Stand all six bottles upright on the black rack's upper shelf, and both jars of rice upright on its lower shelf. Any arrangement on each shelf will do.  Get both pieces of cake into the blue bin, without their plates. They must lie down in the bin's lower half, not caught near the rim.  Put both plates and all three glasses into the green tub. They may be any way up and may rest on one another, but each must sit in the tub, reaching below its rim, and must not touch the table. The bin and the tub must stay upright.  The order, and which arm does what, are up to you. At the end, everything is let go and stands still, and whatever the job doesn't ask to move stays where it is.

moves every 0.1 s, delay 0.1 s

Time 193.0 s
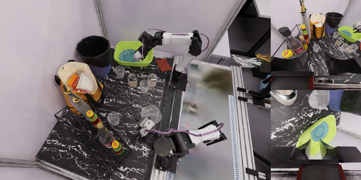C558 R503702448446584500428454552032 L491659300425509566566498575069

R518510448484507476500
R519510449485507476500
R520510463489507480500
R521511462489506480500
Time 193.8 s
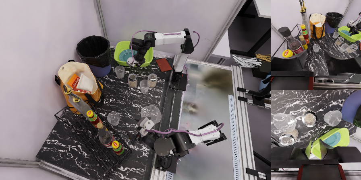C558 R500701423466593483423483562032 L491659300425509566566498575069

R522511460491506478500
R519510451490506477500
R520510460492504480500
R523511462492505478500
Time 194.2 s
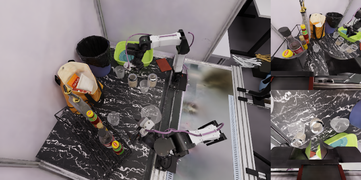C558 R499703410477594476424498565032 L491659300425509566566498575069

R523511462492506478500
R521512455492506476500
R523516449491506474500
R525518450491507473500
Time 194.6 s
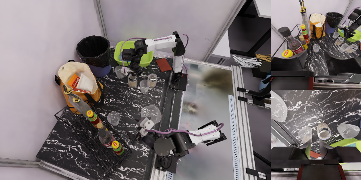C558 R499705399487595470426511567032 L491659300425509566566498575069

R526516454492507474500
R528517455492507474500
R528518455492507473500
R529518458492507474500
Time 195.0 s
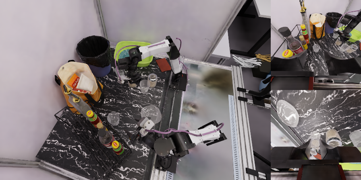C558 R500711386500593463432528568032 L491659300425509566566498575069

R530521460492507473500
R533523461491508473500
R531521465492507476500
R531522470492507478500
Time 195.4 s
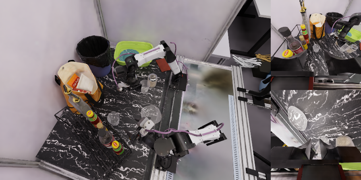C558 R503717375513588454442544569032 L491659300425509566566498575069

R532523477493506478500
R532523483495505479500
R529522486496505481500
R527516489497503484500
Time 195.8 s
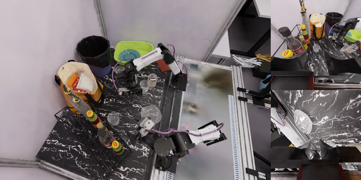C558 R506722369519583448451554568032 L491659300425509566566498575069

R527513491498502485500
R526512493498502485500
R527513495499502485500
R528514496499502484500
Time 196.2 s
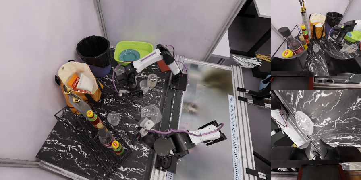C558 R508725367521581445455558568032 L491659300425509566566498575069

R528514496500502484500
R527513496500502485500
R527511497500501485500
R525509497500500486500
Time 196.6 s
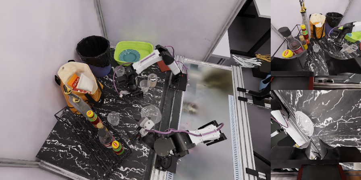C558 R509727367523579443458560568032 L491659300425509566566498575069

R524507498501500487500
R524506499501500488500
R523504499501500488500
R524504499501500488500
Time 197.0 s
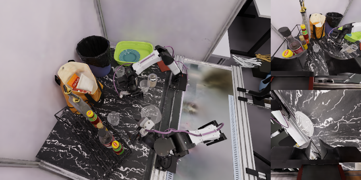C558 R509728366524578443459562567032 L491659300425509566566498575069

R521503500501500489500
R516502500501500492500
R511500502501500494500
R505499502501500497500
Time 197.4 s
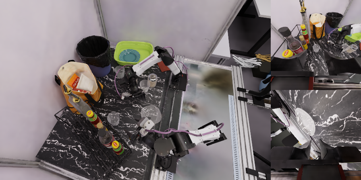C558 R514729366530576443464565567032 L491659300425509566566498575069

R502499501
hold
hold
hold
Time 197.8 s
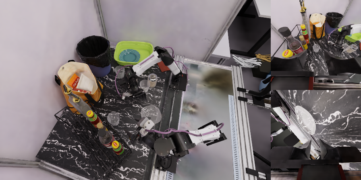C558 R515729366531576443465565568032 L491659300425509566566498575069

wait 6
R501504496
R504508492
R508515485
R511519482
R509518483
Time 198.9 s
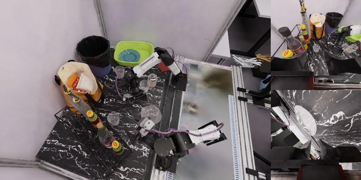C558 R518732362533576444465565568032 L491659300425509566566498575069

R505515485
R502513488
R501512490
R502511491
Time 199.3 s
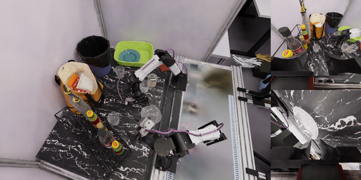C558 R520736359532576444465564568032 L491659300425509566566498575069

R501510492
R502510493
R503510493
R504510494
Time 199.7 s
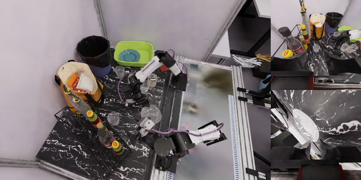C558 R520737357532577444465564568032 L491659300425509566566498575069

R503509494
R502507496
R500505498
R500504499
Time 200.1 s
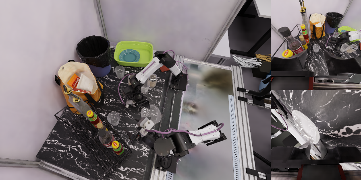C558 R521739355532577444465564568032 L491659300425509566566498575069

R501504500
R501504500
R501503500
hold
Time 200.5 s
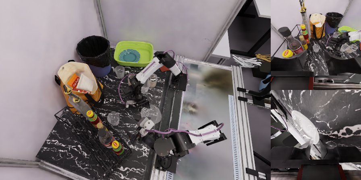C558 R521740355531577444465564568032 L491659300425509566566498575069

hold
hold
hold
hold
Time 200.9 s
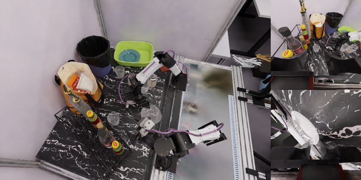C558 R521740355531577444465564568032 L491659300425509566566498575069

R500499500500500500468
R500499500500500500468
R501499500500500500479
hold
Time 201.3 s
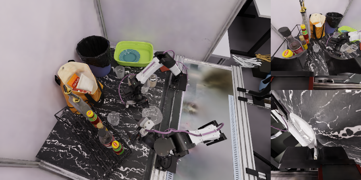C558 R521740355531576443466565568005 L491659300425509566566498575069

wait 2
R499494501
R499489501
R499482501
R498475501
R497463500
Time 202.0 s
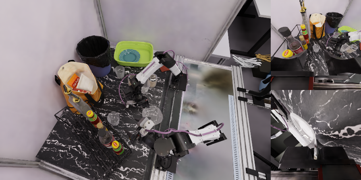C558 R522739355533576444467565569005 L491659300425509566566498575069

R494452499499499503496
R493447500499502504497
R493448503499505504497
R497460504499505503498
